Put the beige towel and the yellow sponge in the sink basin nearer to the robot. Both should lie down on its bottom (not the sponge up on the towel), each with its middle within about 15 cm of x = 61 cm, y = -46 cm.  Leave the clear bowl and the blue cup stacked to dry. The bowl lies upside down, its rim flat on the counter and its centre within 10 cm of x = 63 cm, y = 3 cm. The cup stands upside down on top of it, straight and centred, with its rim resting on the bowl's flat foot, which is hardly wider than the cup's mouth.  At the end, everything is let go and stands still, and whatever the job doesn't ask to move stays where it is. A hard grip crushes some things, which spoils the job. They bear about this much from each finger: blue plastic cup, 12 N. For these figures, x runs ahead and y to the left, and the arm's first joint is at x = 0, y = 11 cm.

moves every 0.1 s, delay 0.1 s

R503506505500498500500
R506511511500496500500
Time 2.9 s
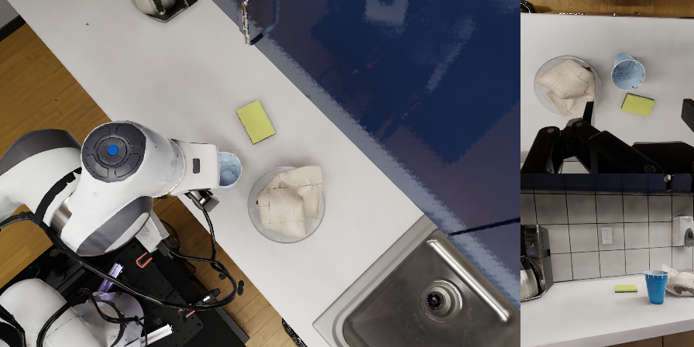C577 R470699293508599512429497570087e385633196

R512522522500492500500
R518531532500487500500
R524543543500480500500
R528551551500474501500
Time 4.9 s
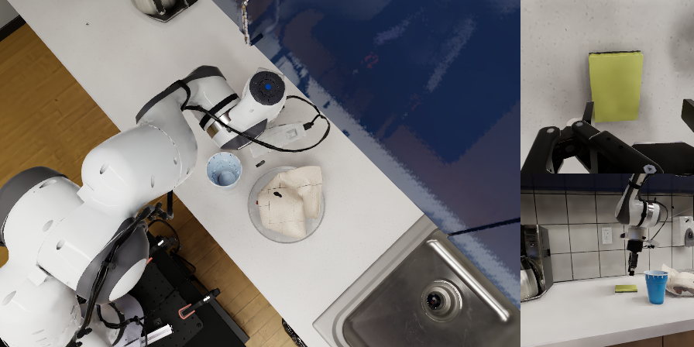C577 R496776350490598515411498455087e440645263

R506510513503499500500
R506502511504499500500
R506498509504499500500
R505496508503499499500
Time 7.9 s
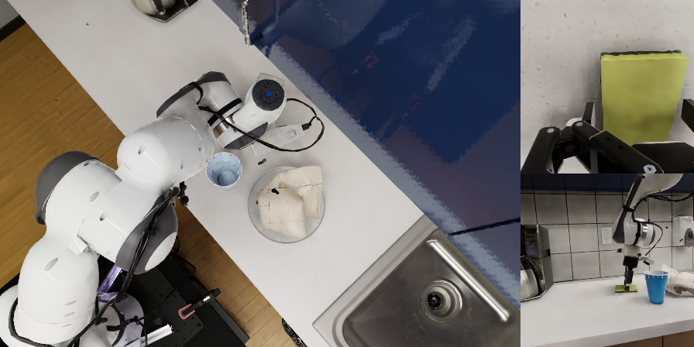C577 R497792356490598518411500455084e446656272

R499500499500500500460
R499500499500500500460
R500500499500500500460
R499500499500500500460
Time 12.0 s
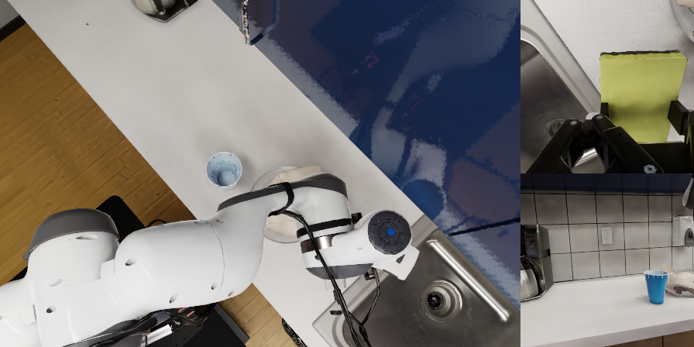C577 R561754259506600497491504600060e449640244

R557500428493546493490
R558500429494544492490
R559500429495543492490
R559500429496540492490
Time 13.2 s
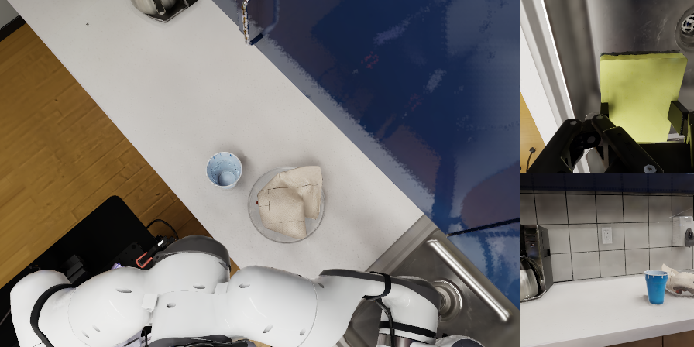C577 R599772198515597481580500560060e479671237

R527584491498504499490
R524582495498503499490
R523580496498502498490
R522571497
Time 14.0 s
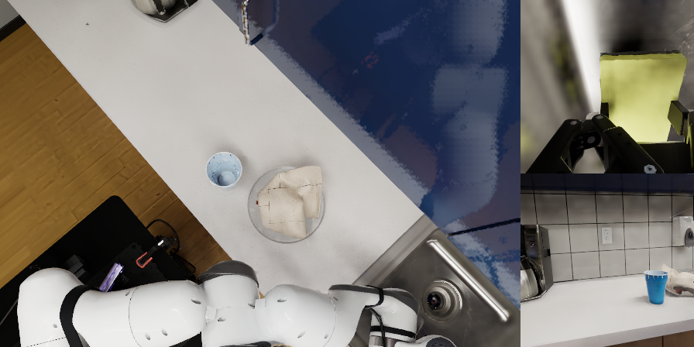C577 R604817192514597479581501559060e490704229

R514523506
R513512506
R511505506
R510500506
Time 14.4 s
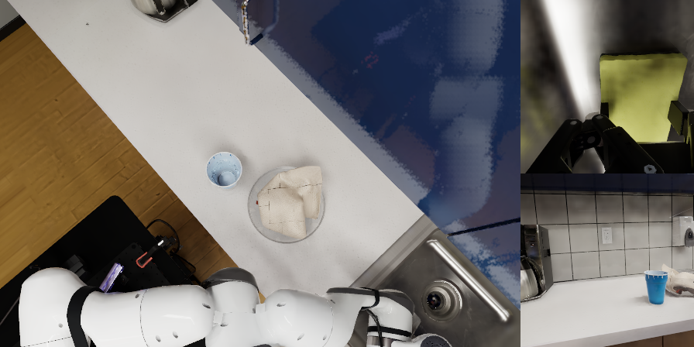C577 R606823192515597479581500559060e490712227

R508499506
R506499506
R505500506
R503500505
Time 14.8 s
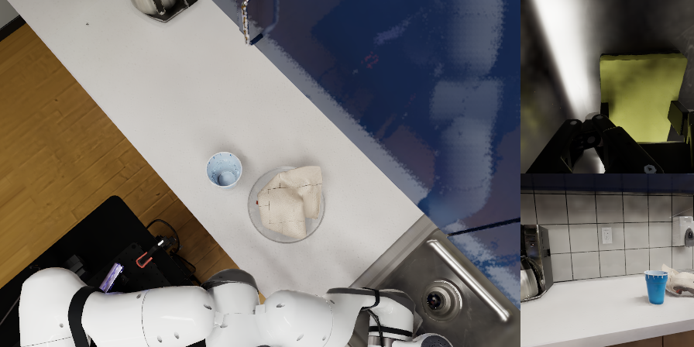C577 R608823193516597479581499559060e490713226

R501500503
hold
R499500498
R498499497
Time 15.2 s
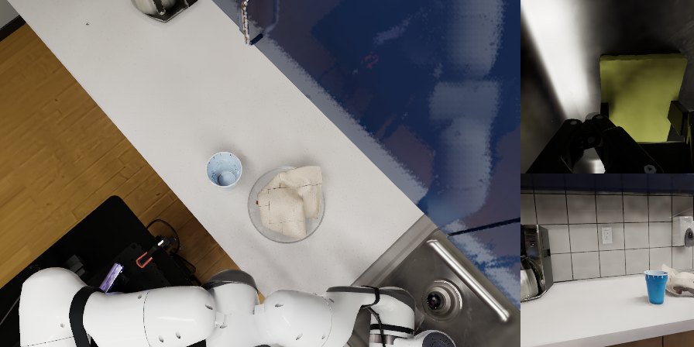C577 R608823194516597480582499558060e490715226

R498499497
R498499497
R498499498
R499499498
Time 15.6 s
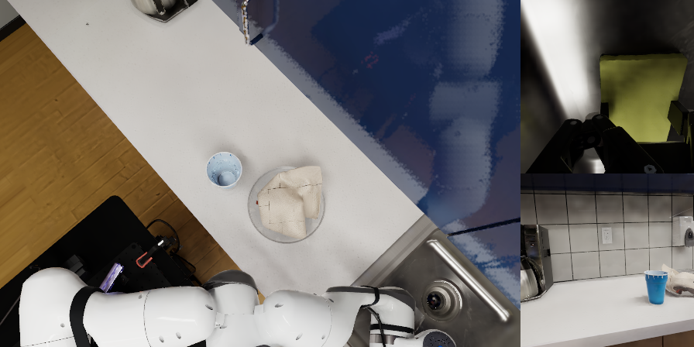C577 R608823194515597479582500558060e490715226

R499499499
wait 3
R499499500500500501527
R499498500500500501527
R499490501500500500527
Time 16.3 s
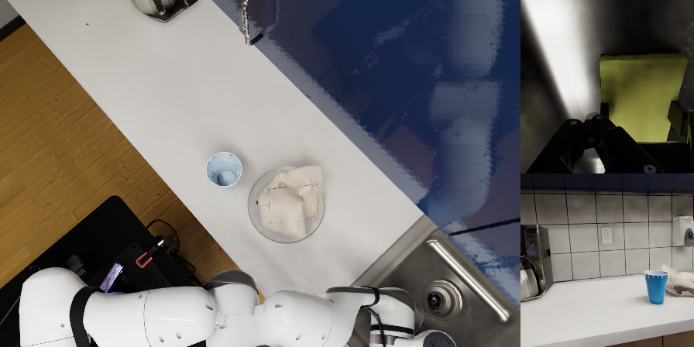C577 R608823193515597478582501558066e490715226

R499482503501500500521
R498464505501500500512
R495448507
R490429510
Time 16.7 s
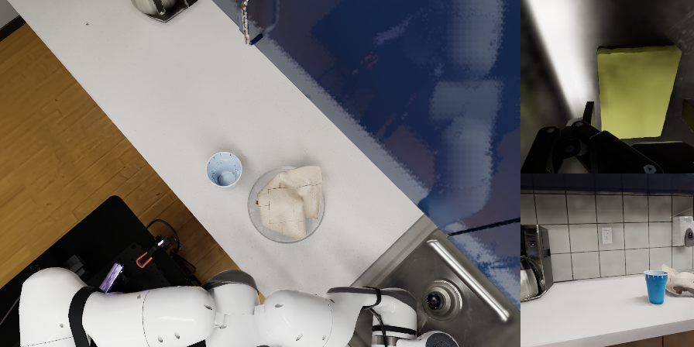C577 R609817193516596478582500557087e490709227

R485417513
R479410516502494504500
R474409518502489506500
R466413524503484507500
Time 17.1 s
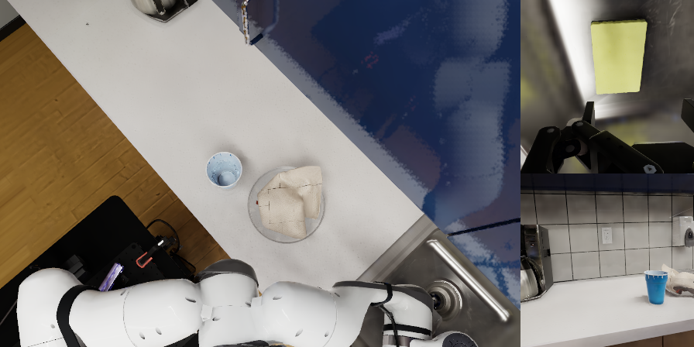C577 R610792195517596477581500559087e487692231

R460417530503480508500
R449429542503476509500
R441438552503474509500
R432454562504471509500
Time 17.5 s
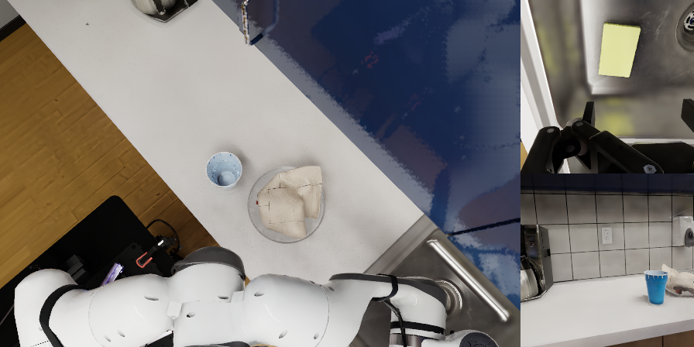C577 R603768203515597480568505573087e480672236

R426467569504469509500
R422480572505467509500
R421487574505466508500
R423491574505465506500
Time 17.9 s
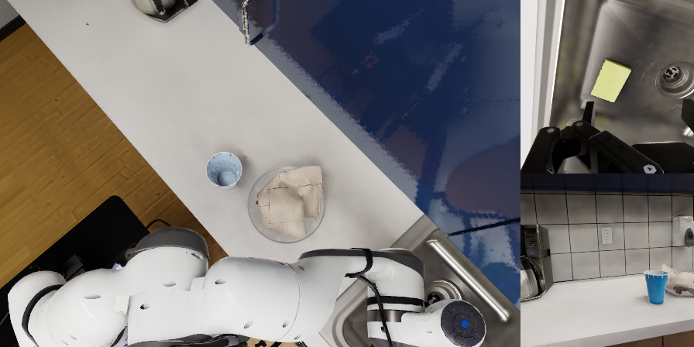C577 R585760221509598484544510589087e467654240

R425491573506464505500
R427490572506464503500
R429489571506464503500
R430488570506465502500
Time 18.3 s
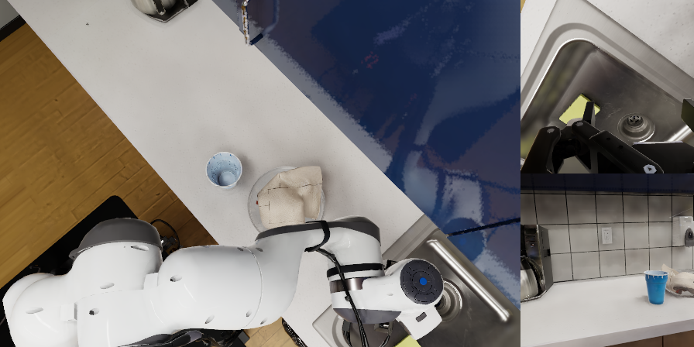C577 R566759242505599490513509599087e455643241

R431488570507465501500
R432488570507467500500
R433488568506468499500
R435491568506471499500
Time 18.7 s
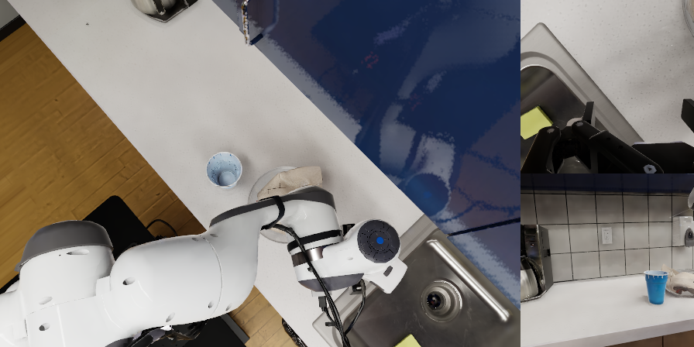C577 R547757262503600495483505598087e444636239

R436493569506473498500
R442497565506477498500
R448500560505480497500
R458502550504485497500
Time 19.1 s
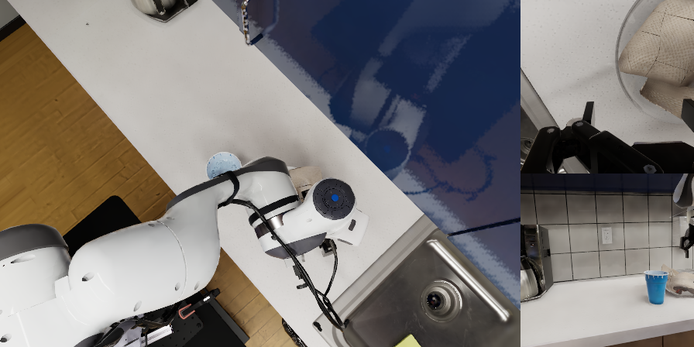C577 R530757282502600499462501593087e436632238

R466503543503490497500
R476502532503494497500
R483500525503497497500
R490498516503498496500
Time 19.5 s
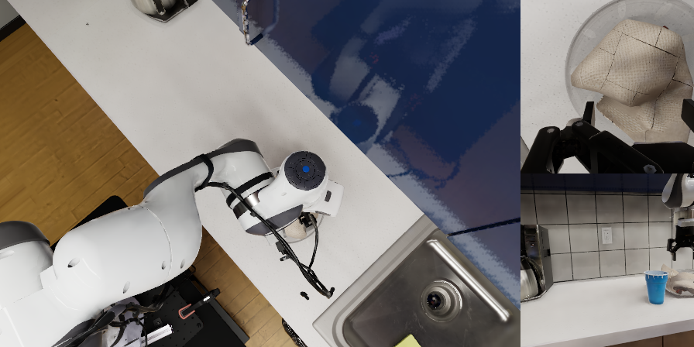C577 R521759292501600500455501589087e433631239

R495497510503499496500
R497496507503499497500
R497496506503499497500
R497496506503499497500
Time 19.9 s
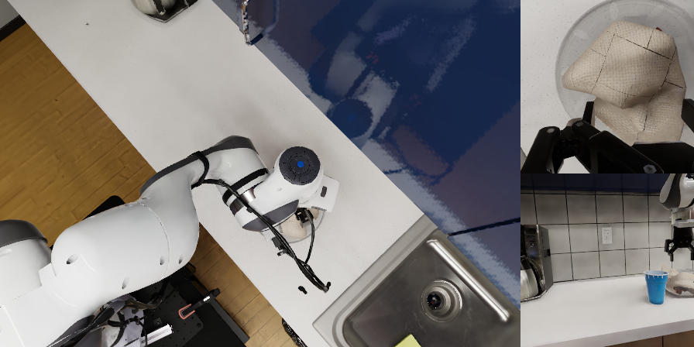C577 R520759293502600500455501589087e433631239

R497496506503499497500
R496496505502499498500
R496497503
R498498502
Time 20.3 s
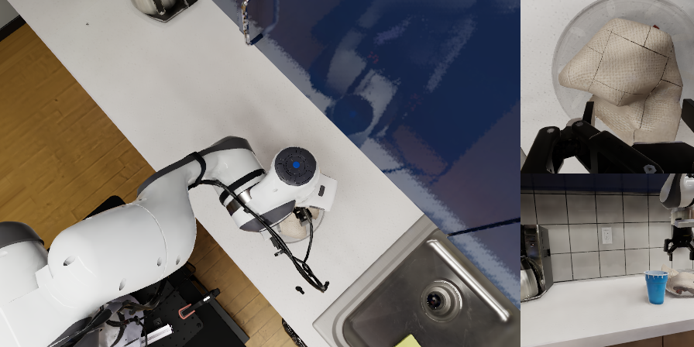C577 R520758295504600502454500589087e432631239

hold
hold
hold
hold
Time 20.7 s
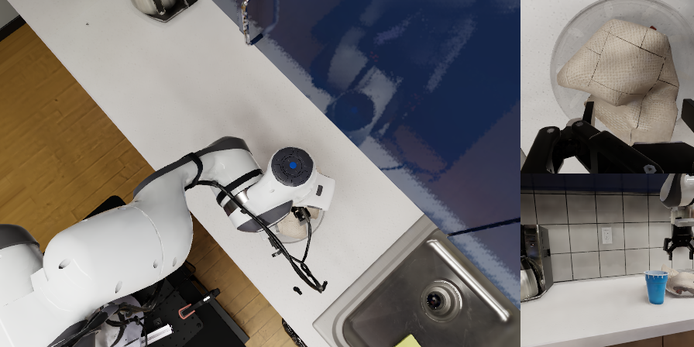C577 R519758295504600503454500589087e432631239

R501508500
R501516500
R501529500
R501540500
R502546501
R503549502
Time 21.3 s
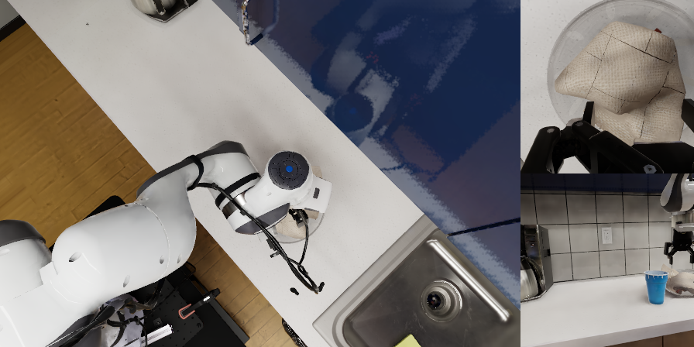C577 R518765294505600502454501589087e434632241

R504546502
R504543502
R505534502
R505527502
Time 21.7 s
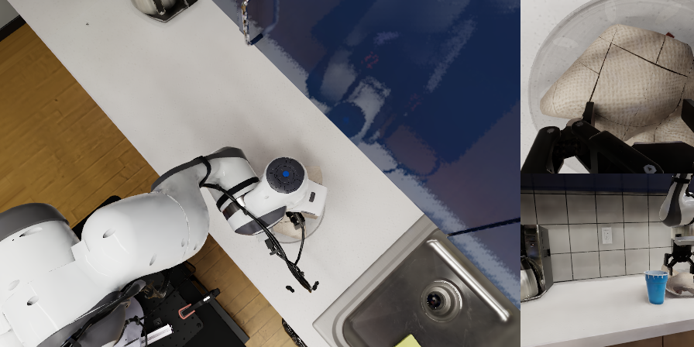C577 R519776294506600502455501589087e438635246

R502521502
R501520502
R500519502500498502460
R500519502500498502460
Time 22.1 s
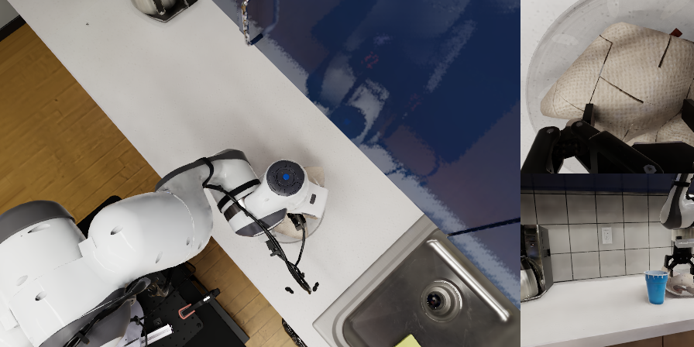C577 R520777294507600502455501590085e439636246

R499519502500498503460
R496520502500498503460
R495522501499498504460
R494526499499498504460
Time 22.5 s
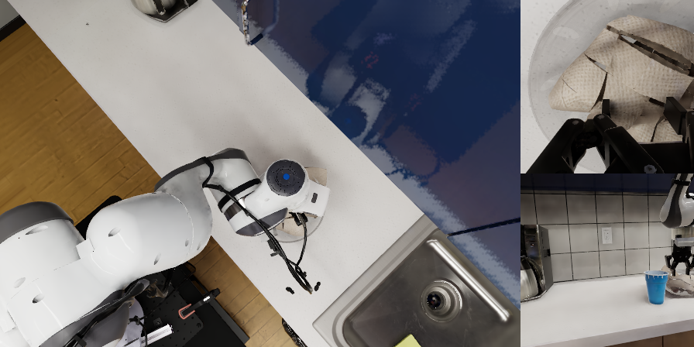C577 R521774296508600504455500589049e439636246

R493529496498498505460
R493531494498498505461
R493532493497498505470
R493533492497498505477e515512514
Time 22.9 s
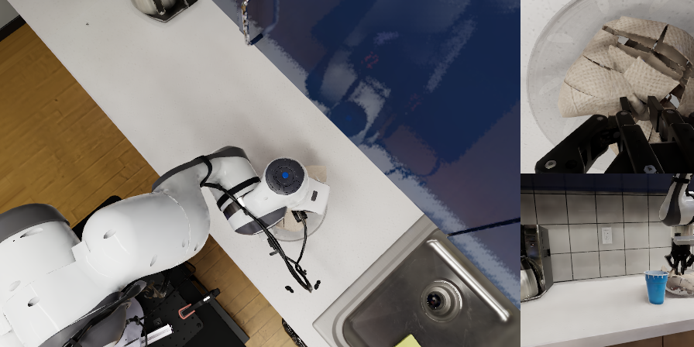C577 R521773297509599505455500589020e438635245

R493532492497499505480
R493532492497499505480
R493532492497499505480
R493532492497499505490
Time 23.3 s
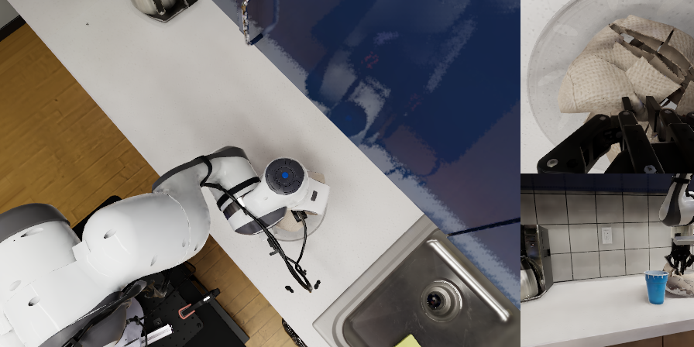C577 R521773297509599505455500589020e438635246

R493532492497499505490
R493532492497499505490
R493532492497499505490
R493524492497499505490
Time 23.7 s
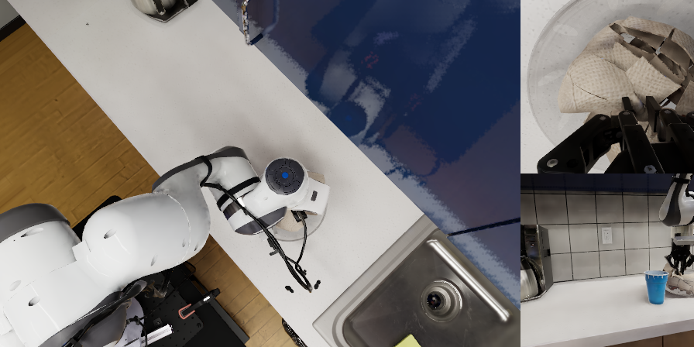C577 R521773297509599505455500589020e438635245

R493516492497499505490
R493503492497499505490
R493490493497498505490
R493479493497498505490
R495469493497498504490
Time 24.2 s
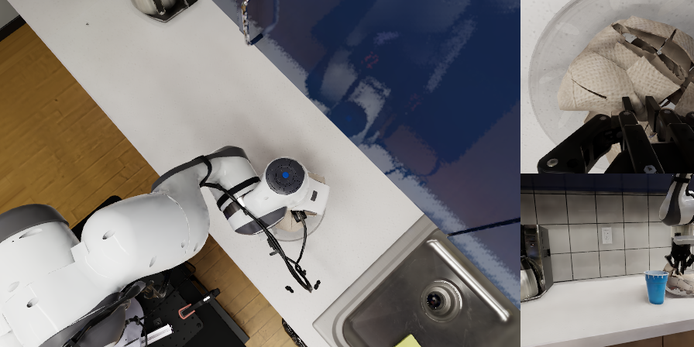C577 R520772296507600504455500589018e437634244

R497467494498499503483
R499470496498499503484
R499479496498500503484
R499488497498500503485
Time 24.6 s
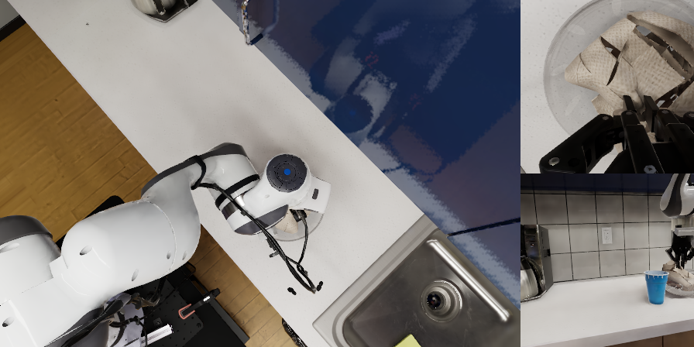C577 R519764295506600504454499589015e434632241

R500495497498500502490
R500498497498500502490
R501499497498500502490
R501499497498500502490
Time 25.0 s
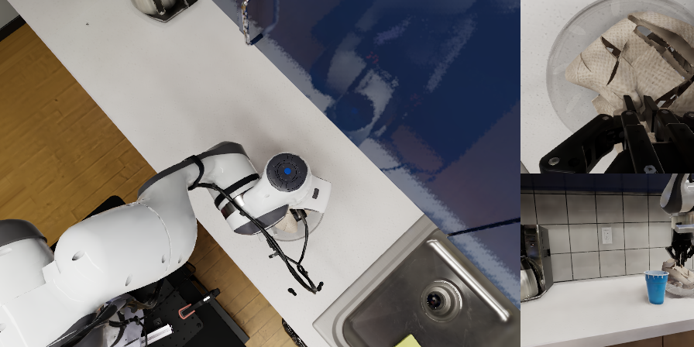C577 R519763295506600504454499589015e433632240

R501498498
R502498500
R502499501
hold
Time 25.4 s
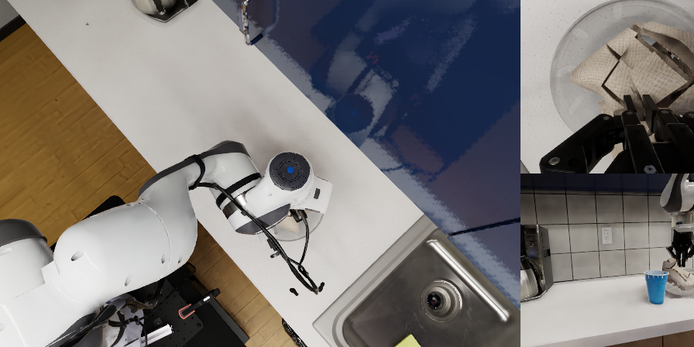C577 R519762295504600503454500589014e433632240

hold
R501502500
R501502500
R501502500
